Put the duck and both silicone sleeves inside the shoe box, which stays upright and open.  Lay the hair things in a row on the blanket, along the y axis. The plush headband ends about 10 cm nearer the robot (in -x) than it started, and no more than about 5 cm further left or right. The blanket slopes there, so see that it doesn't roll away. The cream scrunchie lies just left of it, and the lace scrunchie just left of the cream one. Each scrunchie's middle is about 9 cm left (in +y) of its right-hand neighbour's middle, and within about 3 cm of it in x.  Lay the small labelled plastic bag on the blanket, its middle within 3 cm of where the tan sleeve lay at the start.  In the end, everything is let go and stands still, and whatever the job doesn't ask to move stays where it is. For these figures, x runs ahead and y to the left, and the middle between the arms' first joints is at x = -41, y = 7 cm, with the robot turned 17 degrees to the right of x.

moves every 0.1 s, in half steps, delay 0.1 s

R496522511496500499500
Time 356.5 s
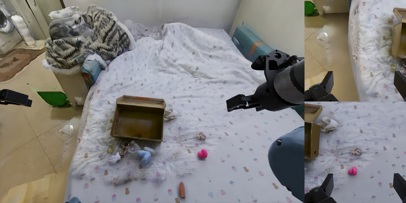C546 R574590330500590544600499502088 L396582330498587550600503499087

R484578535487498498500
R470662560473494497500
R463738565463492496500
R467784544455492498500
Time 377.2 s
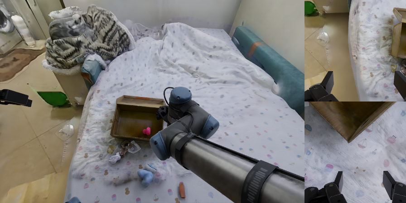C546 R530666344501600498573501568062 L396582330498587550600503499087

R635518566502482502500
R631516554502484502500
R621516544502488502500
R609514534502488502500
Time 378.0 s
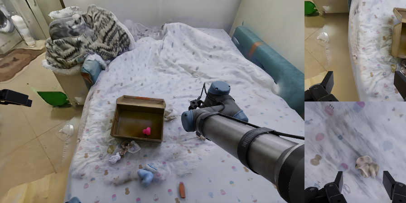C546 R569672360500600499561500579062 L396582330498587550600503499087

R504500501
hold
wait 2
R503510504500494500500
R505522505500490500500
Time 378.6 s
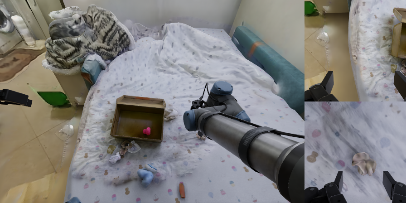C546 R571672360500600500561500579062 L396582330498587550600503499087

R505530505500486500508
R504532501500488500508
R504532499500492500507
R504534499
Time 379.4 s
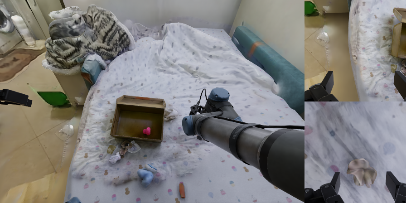C546 R571682361500600500554500584070 L396582330498587550600503499087

R502522498
R502522498
R502516498
R500512498
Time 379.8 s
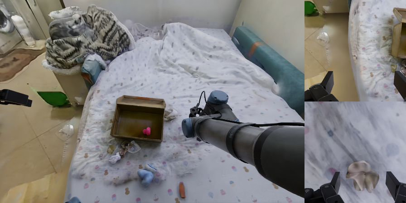C546 R572686361500600500554500584070 L396582330498587550600503499087

R502512498
R502514498
R502508498500498500460
R500506498500498500460
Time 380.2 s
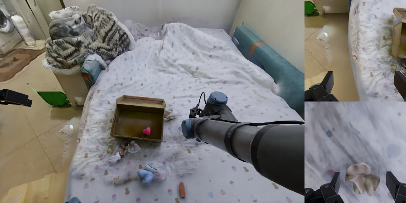C546 R572687361500600500554500584069 L396582330498587550600503499087

R500502498500500500460
R500500498500500500460
R500500498500500500460
R500500498500500500460
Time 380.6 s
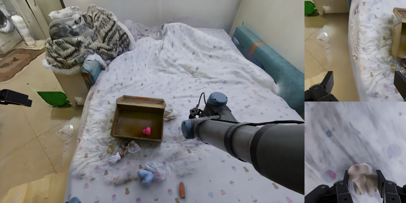C546 R572688361500600500554500584041 L396582330498587550600503499087

R500500498500500500460
hold
hold
hold
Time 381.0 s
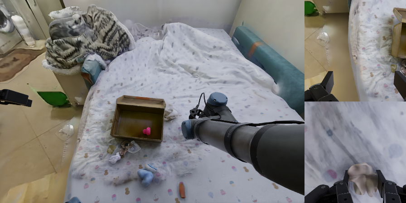C546 R572688361500600500554500584041 L396582330498587550600503499087

hold
R500492500
R500486500
R500476500
R500470502
R500466502
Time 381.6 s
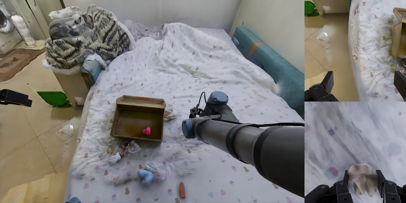C546 R572685360500600500554500584041 L396582330498587550600503499087

R500466502
R500478502
R500490502
hold
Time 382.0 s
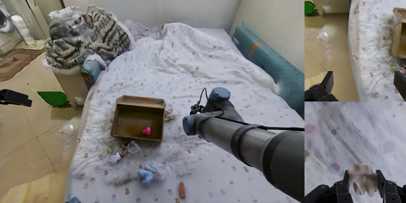C546 R572680361500600500554500584041 L396582330498587550600503499087

hold
R488496502
R456486502
R406472496500496500490
R356454489500492500490
R317442473500488500490
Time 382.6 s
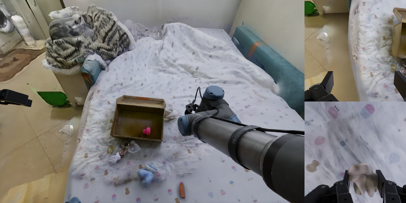C546 R561677360500600500553500585041 L396582330498587550600503499087

R291432453500488500490
R276426427500486500490
R274422401500484500490
R281420376500484500490
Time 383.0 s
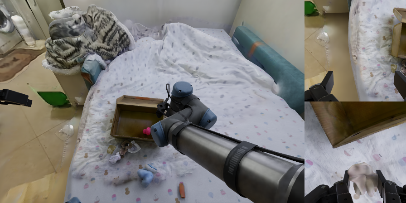C546 R524665351500600500545500589041 L396582330498587550600503499087

R298422355500484500490
R325426344500486500490
R354432341500486500490
R386438349500488500490
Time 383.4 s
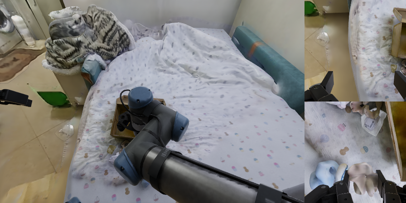C546 R489652325500600500536500593041 L396582330498587550600503499087

R416448368500490500490
R442462399500492500490
R467478437
R487490472
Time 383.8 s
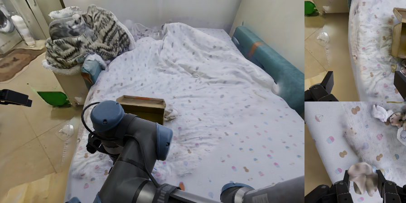C546 R474643303500600500531500595041 L396582330498587550600503499087

R497496492
hold
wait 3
R498520500
R490570504
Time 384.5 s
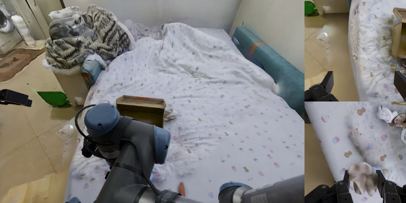C546 R473642301500600500530500595041 L396582330498587550600503499087

R489632504
R496668501
R510660496
R515614495
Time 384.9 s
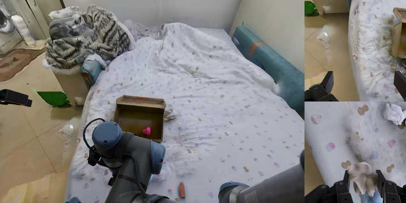C546 R471664301500600500530500595041 L396582330498587550600503499087

R512556498
R504516499
hold
hold
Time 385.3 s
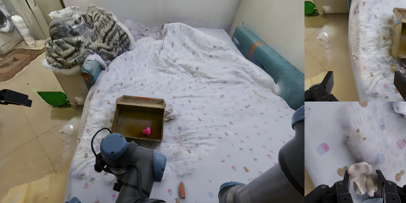C546 R473675301500600500530500595041 L396582330498587550600503499087

hold
R502514500
R502524500
R502526500
R500518500
R500514500
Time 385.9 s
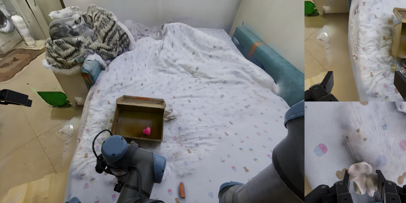C546 R473678301500600500530500595041 L396582330498587550600503499087

R502514500
R502508500500500500524
R502504500500500500524
R500502500500500500524
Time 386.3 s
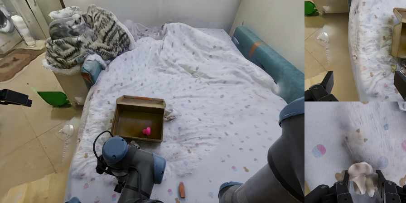C546 R473680301500600500530500595045 L396582330498587550600503499087

R500502500500500500517
R502502500500500500505
hold
hold
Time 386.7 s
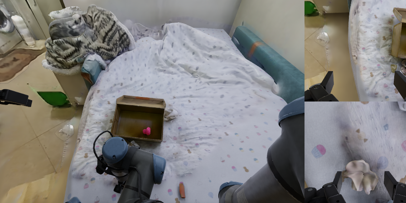C546 R473680301500600500530500595065 L396582330498587550600503499087

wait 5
R500488500
R500478500
R498468500
R498468500
R498468500
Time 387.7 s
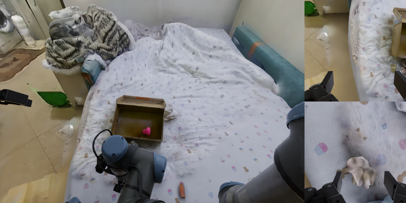C546 R473676301500600500530500595065 L396582330498587550600503499087

R500470500
R498470500
R498468500
R498468500
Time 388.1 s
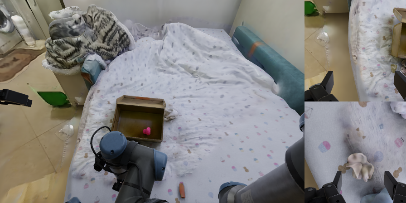C546 R473671301500600500530500595065 L396582330498587550600503499087

R498468500
R498468500
R498468500
R500480500
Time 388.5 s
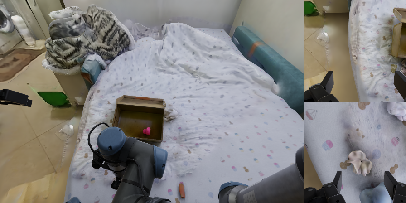C546 R473666301500600500530500595065 L396582330498587550600503499087

R500492500
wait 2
R506498501500504500500
R525494502500514500500
R555490503500528500500
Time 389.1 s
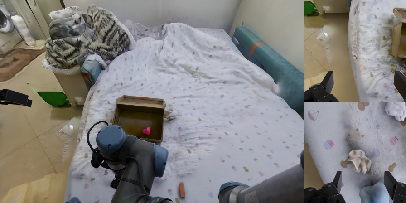C546 R474664301500600500532500595065 L396582330498587550600503499087

R584490504500544500500
R606490502500556500500
R621492497500564500500
R634496491500570498500
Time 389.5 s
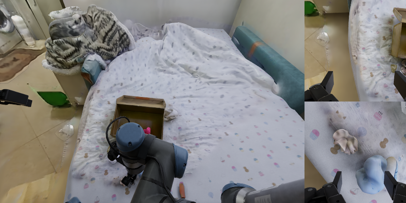C546 R488662301500600500556500583065 L396582330498587550600503499087

R640504486500574498500
R637512480500578500500
R628518476500574500500
R617524473500570500500
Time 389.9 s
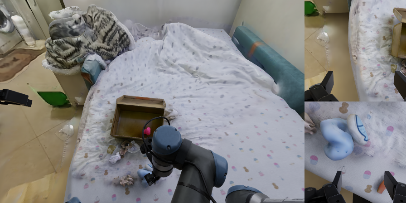C546 R513663299500600500587500549065 L396582330498587550600503499087

R603526474500562500500
R585526475500554500500
R564520481500542500500
R538514487500526498500
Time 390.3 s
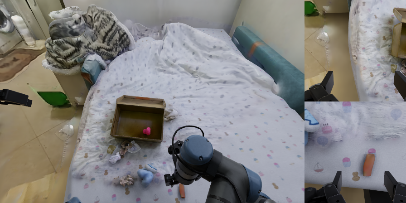C546 R530667294500600500599500513065 L396582330498587550600503499087

R517506495500512500500
R506504497
hold
hold
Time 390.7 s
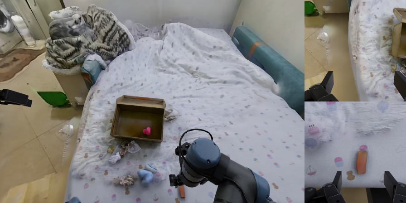C546 R534668293500600500600500505065 L396582330498587550600503499087

hold
hold
R500510500500500500489
R502522498500500500489
R504532497500502498478
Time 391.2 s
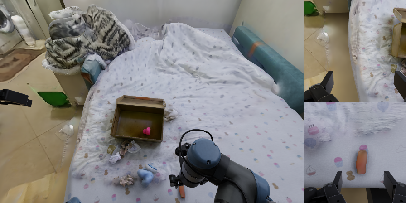C546 R534669293500600500600500505059 L396582330498587550600503499087

R504532497500502498488
R502532500500502500489
R502532500
R502532498
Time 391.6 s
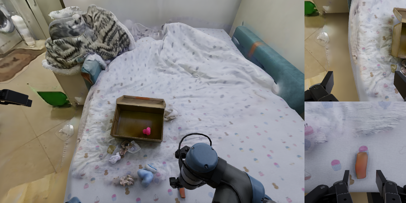C546 R534675293500600500600500504042 L396582330498587550600503499087

R502532498
R500532500
R500532500
R500520500
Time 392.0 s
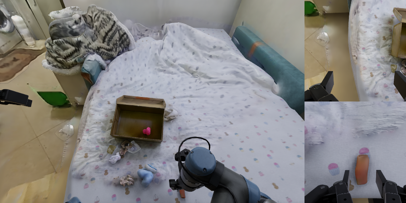C546 R534680292500600500600500504042 L396582330498587550600503499087

R502520500
R500520500
R502522500
R502516500
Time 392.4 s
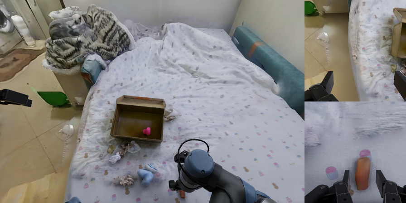C546 R534684292500600500600500504042 L396582330498587550600503499087

R502512500
R502512500
R500512500
R500508500
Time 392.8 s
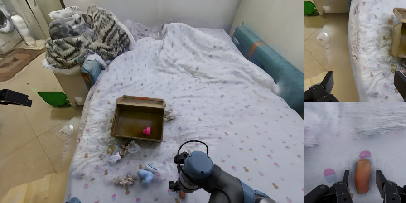C546 R534686292500600500600500504042 L396582330498587550600503499087

hold
R500500500500500498460
R502500500500500498460
R500500500500500500460
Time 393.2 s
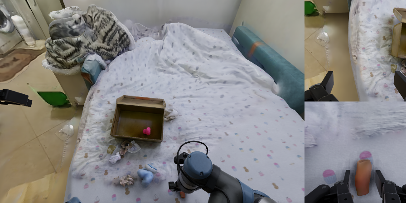C546 R534687292500600500600500504032 L396582330498587550600503499087

R500500502500500500476
R500500500500500500485
R502500500500500500485
R500498500500500500485
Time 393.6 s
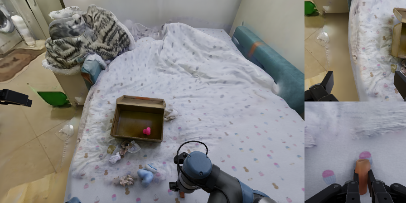C546 R535687292500600500600500504015 L396582330498587550600503499087

hold
hold
hold
hold
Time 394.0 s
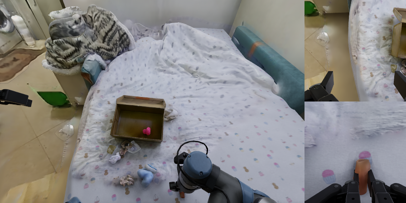C546 R535687292500600500600500504015 L396582330498587550600503499087

R498492500
R498486500
R500476500
R500472500
R500468500
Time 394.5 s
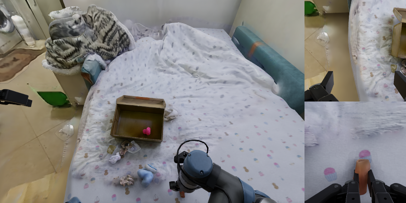C546 R535684292500600500600500504015 L396582330498587550600503499087

R500468500
R500478500
R500490500
hold
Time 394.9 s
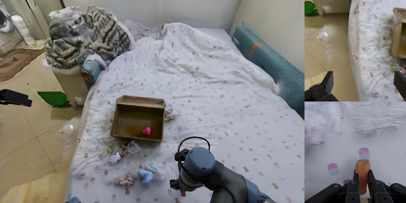C546 R535680292500600500600500504015 L396582330498587550600503499087

hold
R492494510
R472476535506500501490
R440450575510502500490
R410430615516504501490
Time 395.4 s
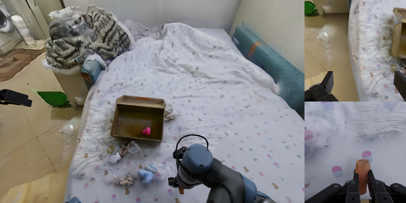C546 R531677296500600502600500504015 L396582330498587550600503499087

R388420648520508500490
R372420675524508500490
R365426692524510500490
R365440702524510498490
